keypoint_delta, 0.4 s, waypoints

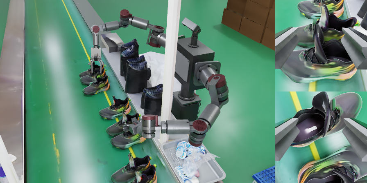R -344 1094 1891, -2 93 -37, -100 -2 -1, 59. L -46 1071 1219, -29 50 82, 93 -6 37, 59. Camera 1267, 0 56 83, 100 0 0

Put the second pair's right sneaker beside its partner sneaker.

R500541486505500500496500500 L500500500504500502496500498
